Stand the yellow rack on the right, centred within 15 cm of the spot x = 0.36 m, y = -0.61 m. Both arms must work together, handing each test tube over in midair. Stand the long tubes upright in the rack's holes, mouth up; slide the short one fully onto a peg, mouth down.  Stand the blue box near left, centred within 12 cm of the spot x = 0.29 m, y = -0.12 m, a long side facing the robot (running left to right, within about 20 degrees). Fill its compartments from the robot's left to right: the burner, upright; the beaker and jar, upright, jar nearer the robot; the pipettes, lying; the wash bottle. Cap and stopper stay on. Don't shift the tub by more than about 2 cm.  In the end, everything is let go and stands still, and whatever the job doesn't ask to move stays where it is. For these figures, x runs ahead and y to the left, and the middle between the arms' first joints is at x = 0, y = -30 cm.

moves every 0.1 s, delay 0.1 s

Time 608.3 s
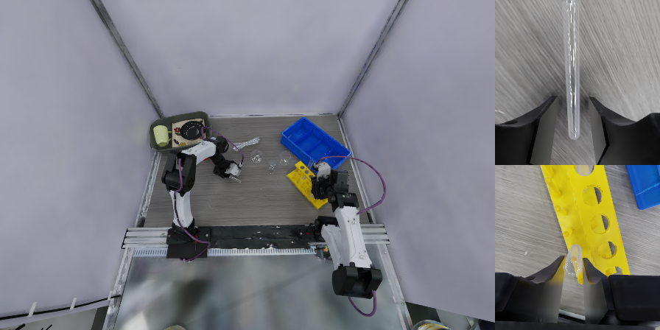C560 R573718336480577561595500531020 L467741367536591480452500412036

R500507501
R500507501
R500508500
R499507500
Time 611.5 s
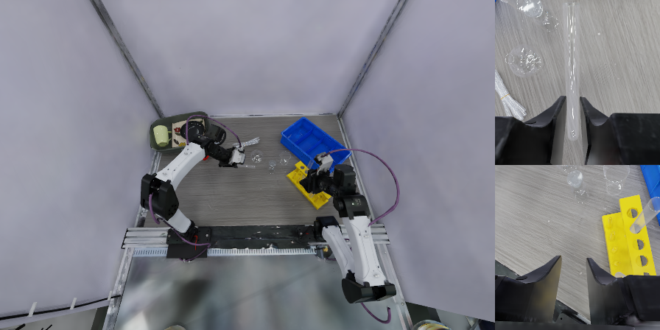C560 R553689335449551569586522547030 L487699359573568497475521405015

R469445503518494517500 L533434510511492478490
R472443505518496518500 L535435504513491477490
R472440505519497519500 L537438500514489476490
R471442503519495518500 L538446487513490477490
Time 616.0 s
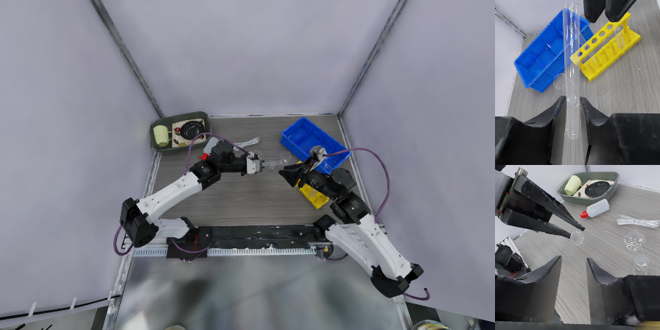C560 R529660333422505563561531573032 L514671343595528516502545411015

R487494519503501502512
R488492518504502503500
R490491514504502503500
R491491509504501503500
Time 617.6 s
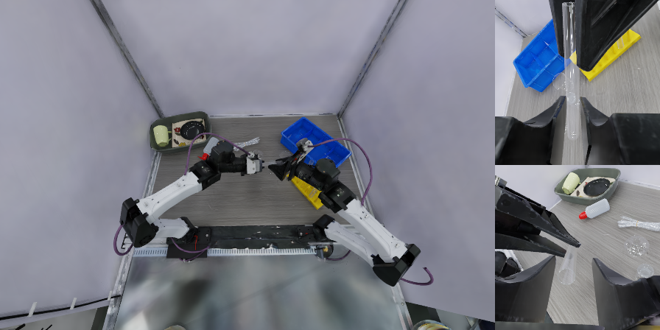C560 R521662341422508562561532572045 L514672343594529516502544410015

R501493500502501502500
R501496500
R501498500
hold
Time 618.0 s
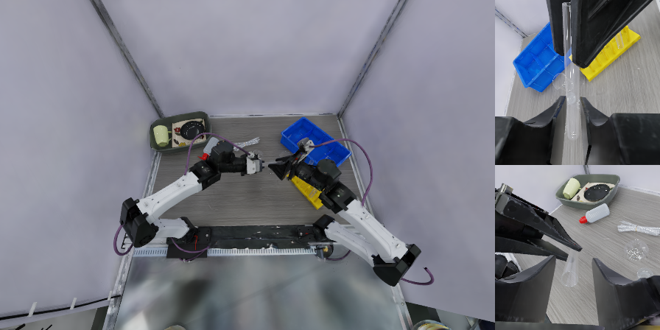C560 R521660341423505563561531573045 L514672343594529516502544410015

hold
hold
R500501500500499499460
R500501500500499499460
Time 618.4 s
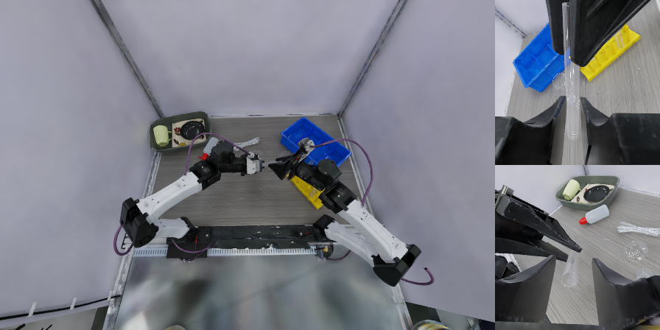C560 R521660341423505563561531573039 L514672343594529516502544410015

R500501500500499500468
R500502500500500499486
R500501500500499499486
R499501500500499499486
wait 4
L500499500500501500526
L500499500500501500526
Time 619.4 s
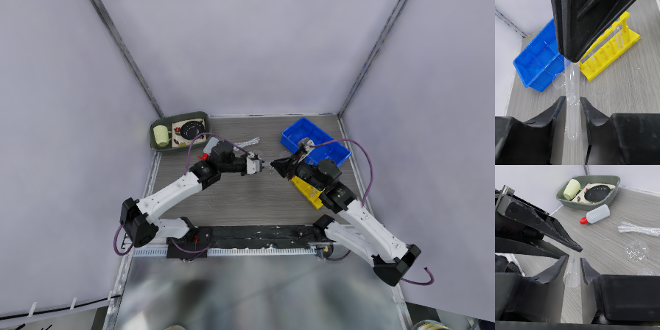C560 R521660341422505563561532573015 L514672343594529516502544410015

L500500500500500500524
hold
L499500502
L499500502
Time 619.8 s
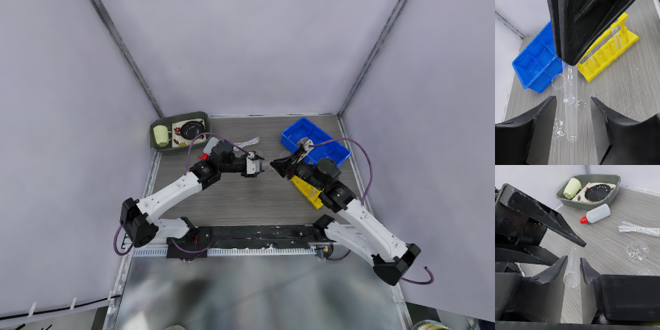C560 R521660341422506562561531573015 L514672343595529515501544410040

L499500502
L485500499498499501500
L470501495496499503500
L461501492494499504500
R504508498498498497490 L454502495493496504500
R506515496496496493490 L455507499492494504500
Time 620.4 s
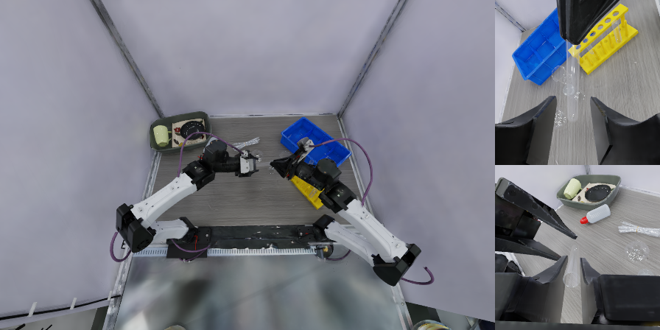C560 R521660341422505562561531573015 L506670343594530517503542409040

R509521495494494490490 L455515503490491505500
R515521499493495488490 L455520506488489506500
R521518503493497488490 L456521507487488506500
R523516506494498488490 L459520507487489506500
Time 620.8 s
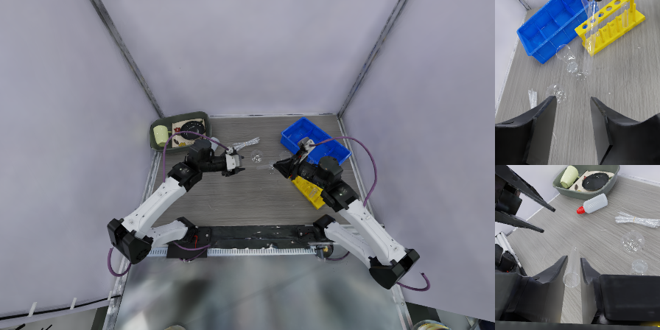C560 R525663342422513561562529573015 L492672346590534526513536408040

R523518506493498487490 L459520507487489506500
R523521504492497487490 L459520507487488506500
R522520503492497487490 L461517507488489505500
R524520501492498488490 L460513508489488504500
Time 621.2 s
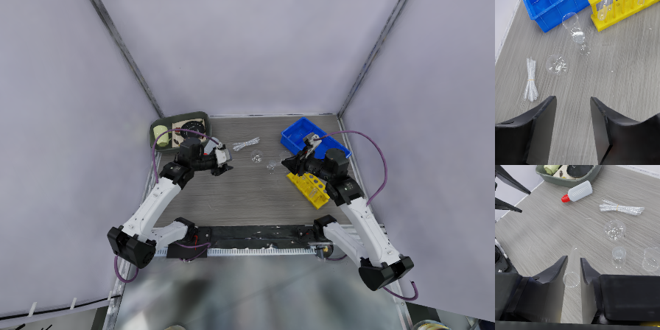C560 R533666346426524563567525570015 L479677350583543535525527407040

R524519499491497488490 L460511508490488504500
R523518498492497488490 L461508509491489504500
R524518497491497488490 L462506510491488504500
R523519496491497488490 L462505512491488504500
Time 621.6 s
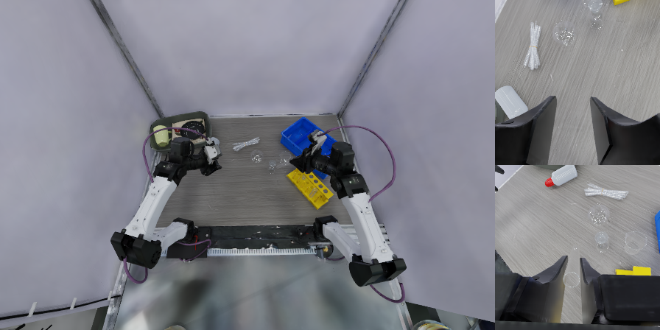C560 R542669348430535563571521567015 L466682354575551543539519410040

R524519495491498489490 L462506513490488504500
R524519493491498489490 L460508514490488504500
R524518492491498489490 L459508514490487504500
R523517491491498489490 L459508513490487504500
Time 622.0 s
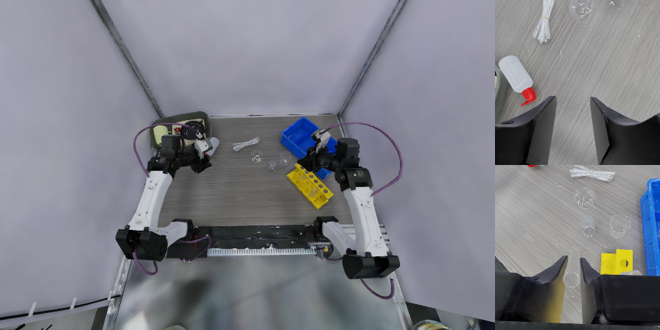C560 R550672350437546562575516564015 L453685359566558548551513415040

R524516490491498489490 L459508513490486505500
R524517489491498489490 L457508515490485506500
R524517489491498490490 L456509515490485506500
R525517487491498490490 L454510515490485506500
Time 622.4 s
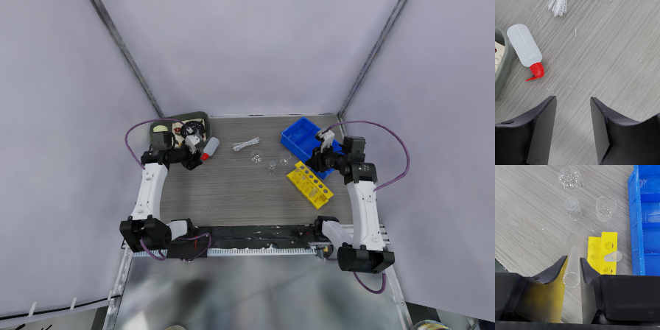C560 R558675350443556560577511562015 L441688364556565552563507423040

R526517487490498489490 L453510514489484506500
R525516486490499489490 L455509513490485506500
R526517485490499489490 L455509513489485506500
R527516483490500488490 L454510512489484506500
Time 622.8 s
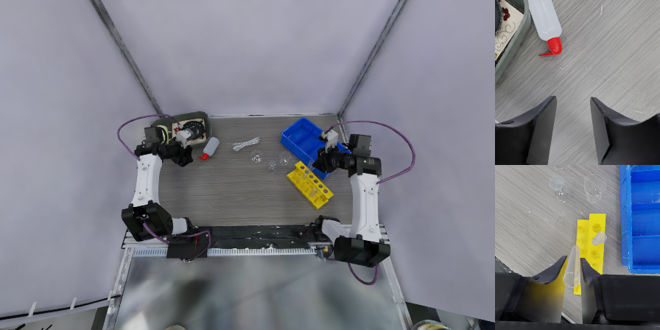C560 R566679349449565556578508562015 L428691368545572553574503433040

R528516483490500489490 L454510512489484506500
R527515484491501490490 L453511512488483506500
R526514486492501491490 L456509511489484505500
R523513487493502492490 L460508510489485504500
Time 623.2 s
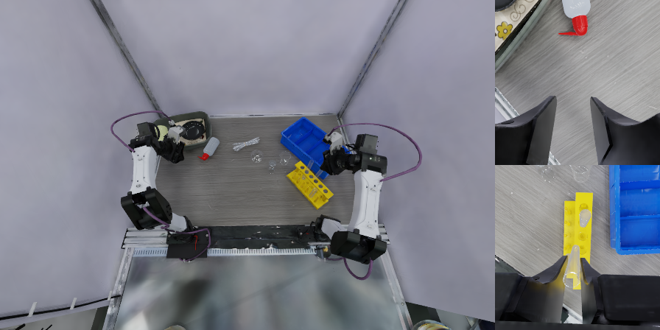C560 R574682347458572554580502560015 L415695373533579551583501444040

R517510489493501494490 L468506506491487503500
R510511490494501497490 L474504505493489502500
R504512490494500499490 L478503504494491501500
R501513490494500500490 L480501505495492501500
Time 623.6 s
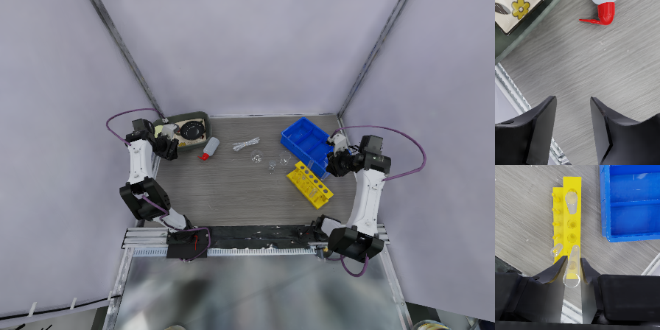C560 R580683346463576554581498558015 L406697376526583549588501453040

R500514489493500500490 L482501505496493501500
R499515489493501501490 L485502504496494501500
R499516488492501501490 L487501503496494500500
R499517488492501502490 L487501503496494500500
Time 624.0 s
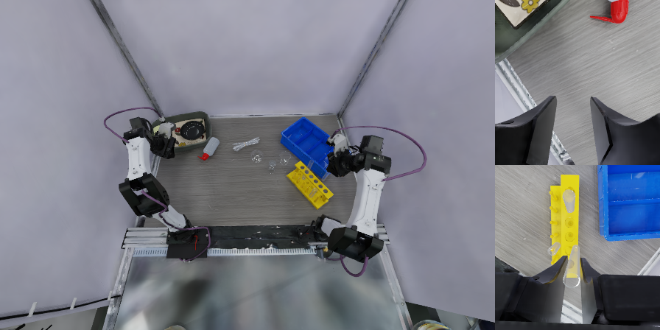C560 R580683346464576554581497559015 L402698378523585548590500457040

R499518488492501502490 L486501504497494500500
R498518488493501502490 L488501502497495500500
R498516489493501502490 L491500501497496500500
R498514489494500502490 L493499500498496500500
